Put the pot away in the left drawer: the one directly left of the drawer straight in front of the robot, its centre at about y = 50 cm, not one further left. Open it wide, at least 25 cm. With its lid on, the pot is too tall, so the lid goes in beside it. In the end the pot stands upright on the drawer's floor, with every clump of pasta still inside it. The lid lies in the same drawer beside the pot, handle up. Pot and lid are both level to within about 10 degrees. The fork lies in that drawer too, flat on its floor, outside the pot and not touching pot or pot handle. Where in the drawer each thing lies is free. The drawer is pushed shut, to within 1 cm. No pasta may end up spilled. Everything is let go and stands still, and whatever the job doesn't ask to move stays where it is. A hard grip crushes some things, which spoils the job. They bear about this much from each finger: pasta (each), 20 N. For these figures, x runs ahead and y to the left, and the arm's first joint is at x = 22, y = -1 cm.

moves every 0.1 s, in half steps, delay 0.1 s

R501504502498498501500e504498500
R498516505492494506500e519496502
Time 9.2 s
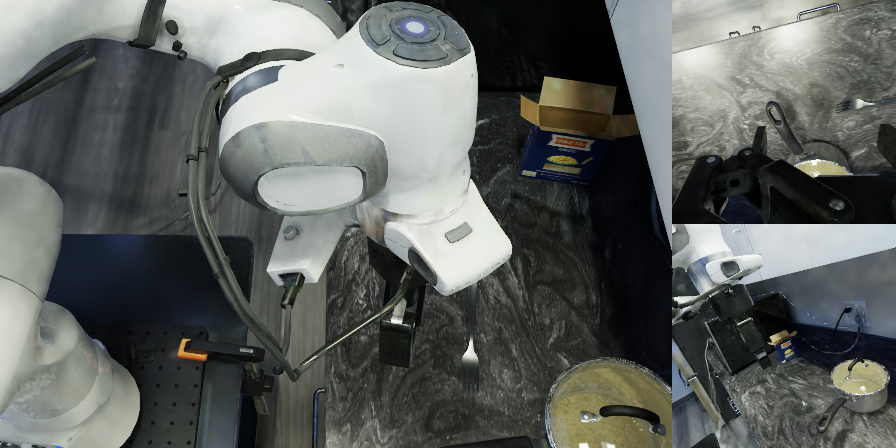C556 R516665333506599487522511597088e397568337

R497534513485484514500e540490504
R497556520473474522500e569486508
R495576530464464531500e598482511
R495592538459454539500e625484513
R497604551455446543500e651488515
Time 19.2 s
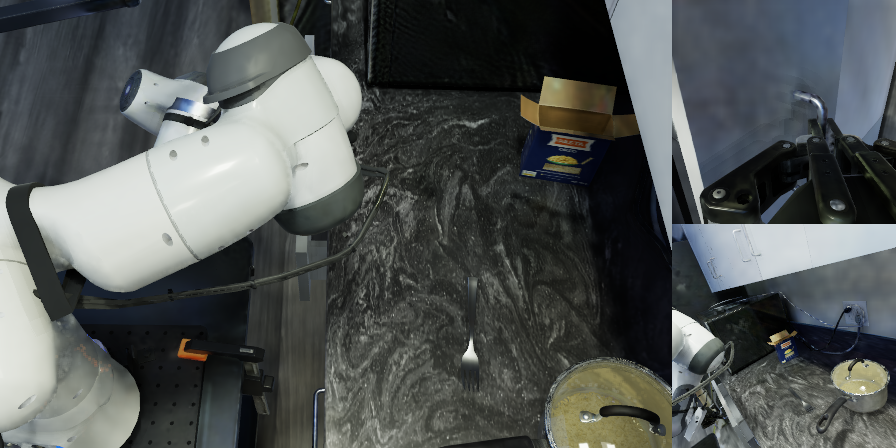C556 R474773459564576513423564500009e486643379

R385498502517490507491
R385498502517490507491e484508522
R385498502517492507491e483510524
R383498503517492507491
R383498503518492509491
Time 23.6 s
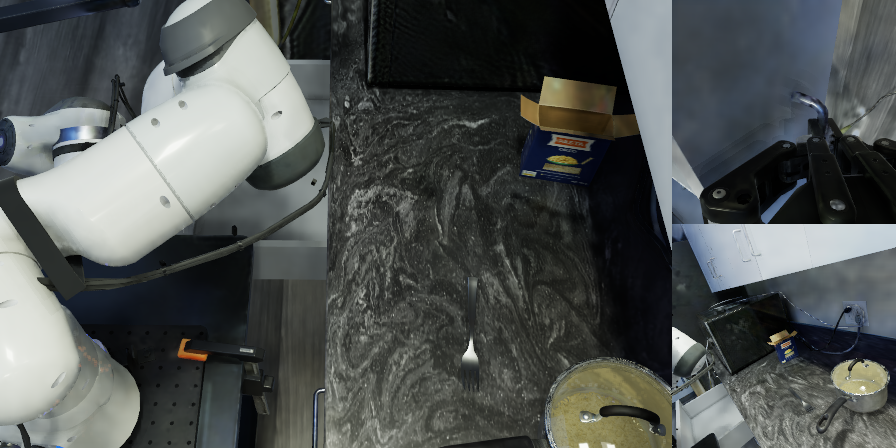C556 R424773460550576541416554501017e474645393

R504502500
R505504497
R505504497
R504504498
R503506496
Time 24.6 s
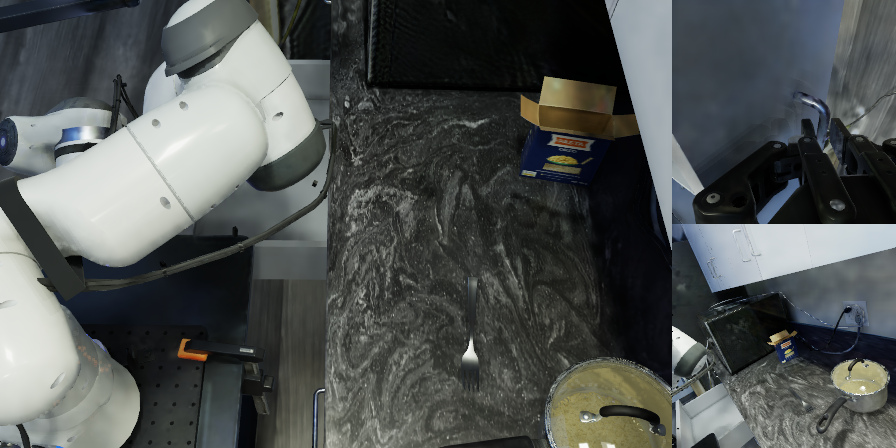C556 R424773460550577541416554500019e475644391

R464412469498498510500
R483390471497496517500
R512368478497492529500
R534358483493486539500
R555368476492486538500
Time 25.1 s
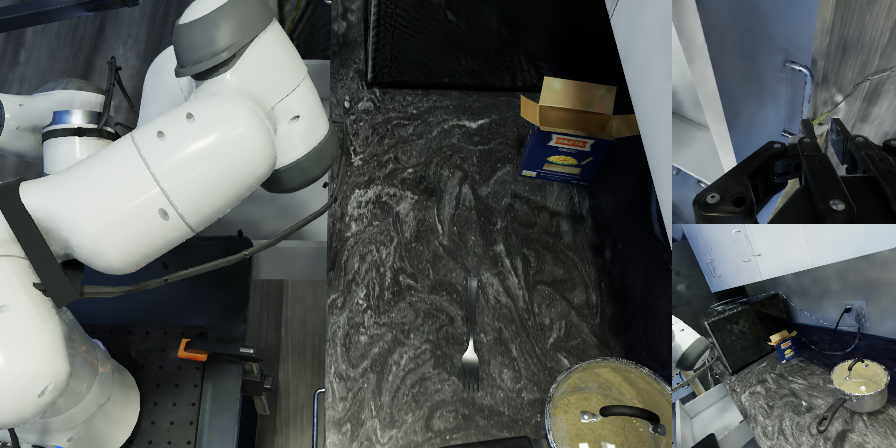C556 R418757459535584543409540495020e482637382

R568382470492488533500
R571408459490492525500
R570426456490494521500
R571440455489498514500
R577450457490500512500
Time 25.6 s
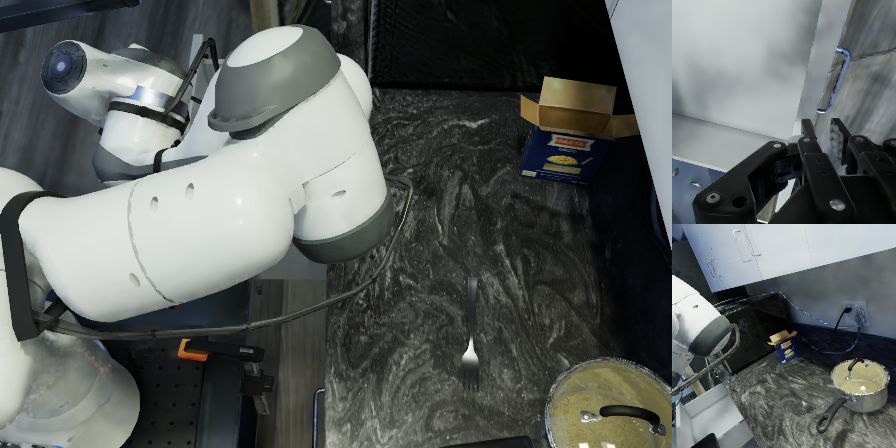C556 R432741456514590541403521488020e493624355

R580456455488500508500
R585460455490500507500
R587464454489502505500
R588468453488502504500
R587472451488504504500
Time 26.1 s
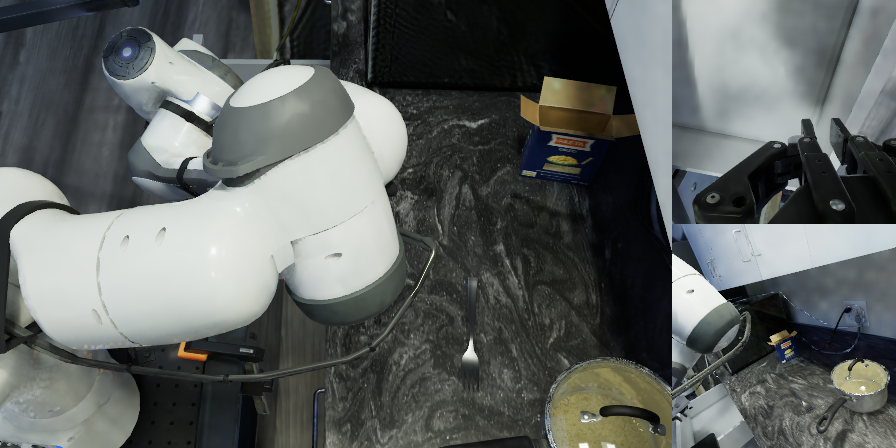C556 R448736449508593536402513487020e494618339

R587472451489504501500
R587474451489504501500
R587476451489504501500e477456442
R587478451488504499500
R587478454488504499500
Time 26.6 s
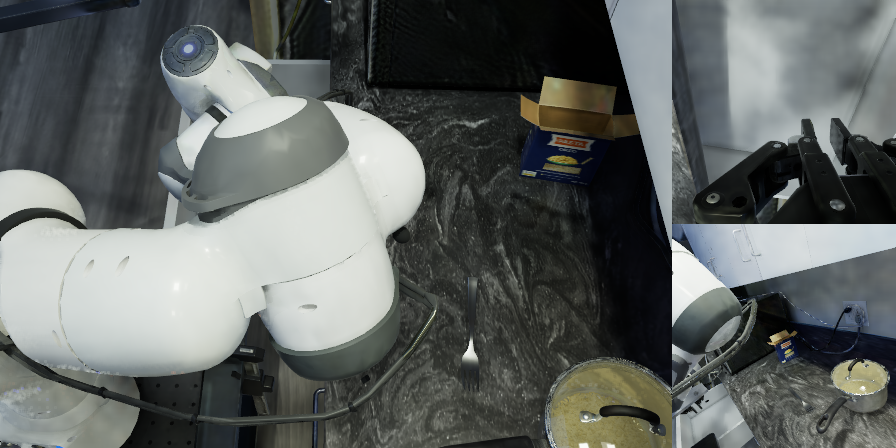C556 R464733441506595532401510488020e492613326

R586480452489504501500
R588480453489504501500
R588480453489504501500
R587480451487506500500
R587480449487506500500
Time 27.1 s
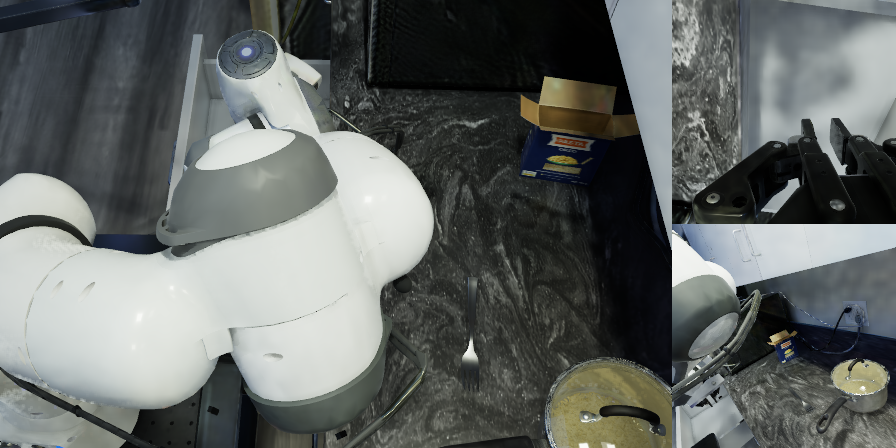C556 R481732433505596526401508489020e489610316

R584480449487506500500
R584482444487506500500
R582484441485506501500
R580484437485506501500
R578484433483508502500
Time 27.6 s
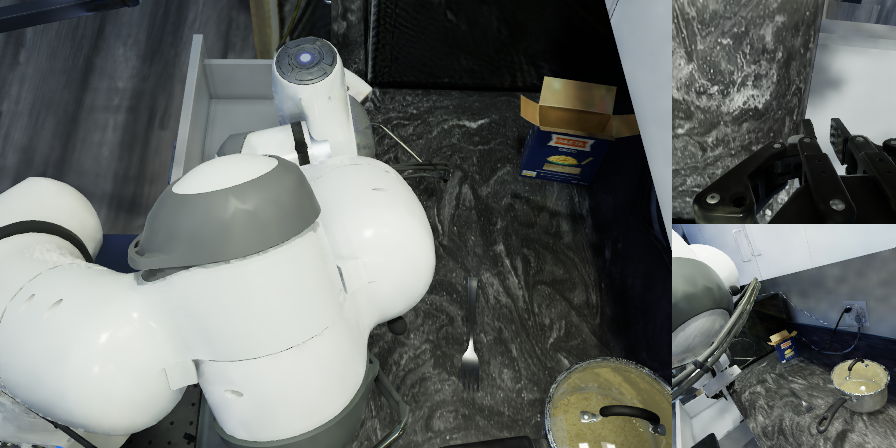C556 R497730423504597522401506492020e486608309

R575484431483508502500
R572486430481508503500
R571486428481508503500
R569486427481508503500
R567484428481508503500
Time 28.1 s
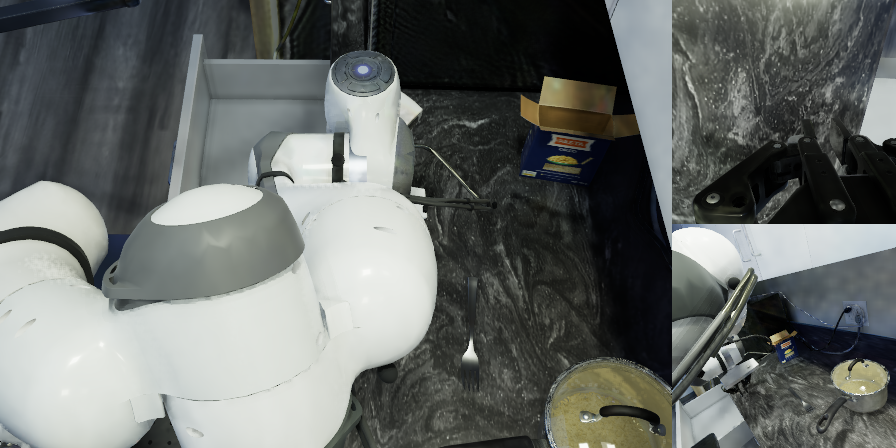C556 R511730411504599516400504496020e483607302

R565484425479508504500
R564484423479508504500
R562484424480508505500
R560484423480508505500
R557484422480510505500
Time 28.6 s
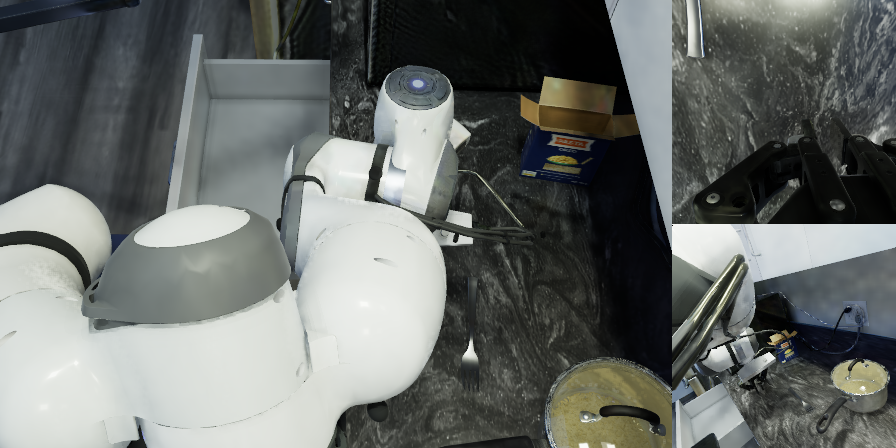C556 R525729398503600508400503501020e480607298

R556484420480510505500
R553484419480510505500e489490492
R551484418481510507500e490492494
R545486426484510508500
R532488443486508507500
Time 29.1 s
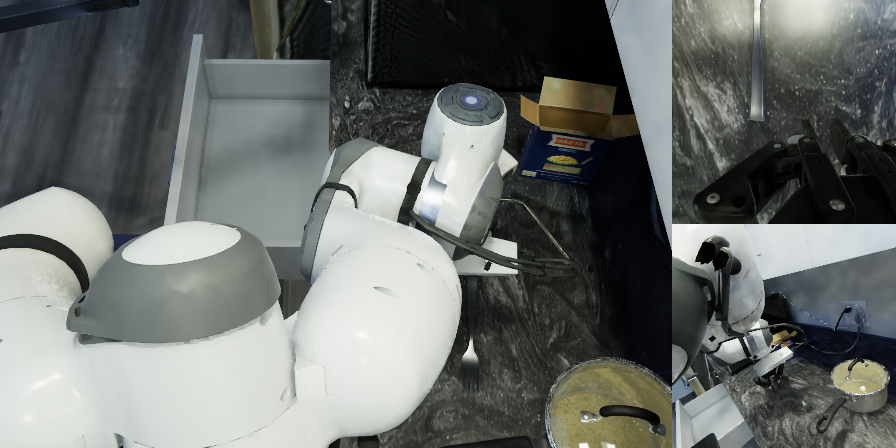C556 R537728383502600499400502507020e479606295

R523490452488506508500
R516492461488506508500
R511492465488506508500
R509492469490504507500
R506492472490504507500
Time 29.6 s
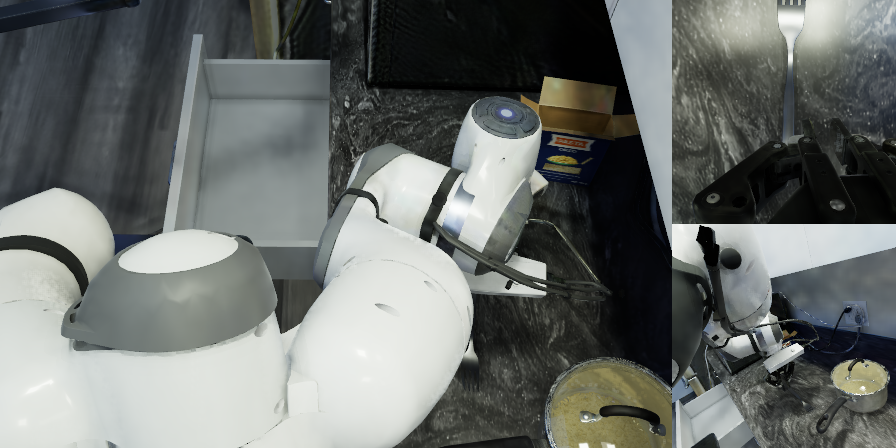C556 R543727376501600496400502510020e478607294

R503492476492504506500
R500494478492504506500
R500494478493504508500
R498492479491504509500
R497492481493504508500
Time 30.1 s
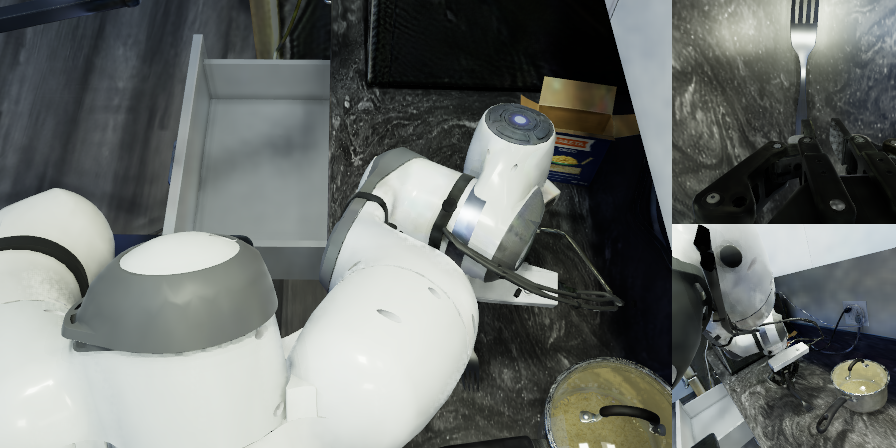C556 R545727372501600494401501511020e478607294

R494492488492502506500
R491492491494502505500
R488494495495502507500
R488494495495502507500
R488494495495502507500
R488494495494500505500
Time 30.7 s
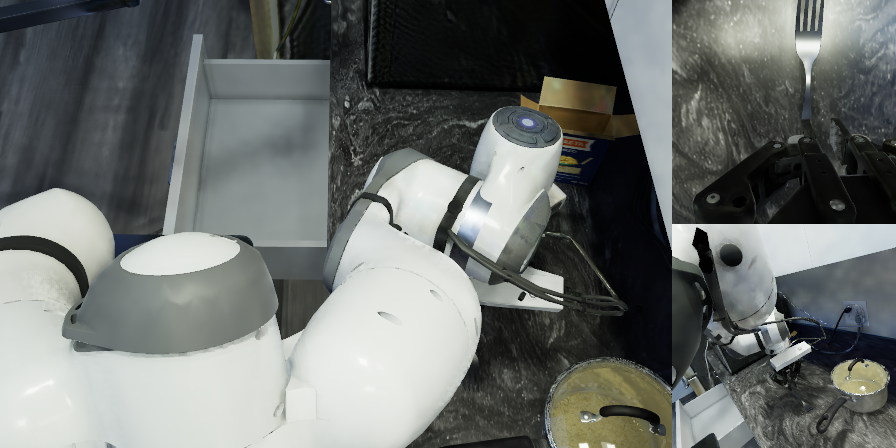C556 R546727371500600493401500512020e478607294

R491492496494500505500
R495492498
R498492501
R501492502
R501496502
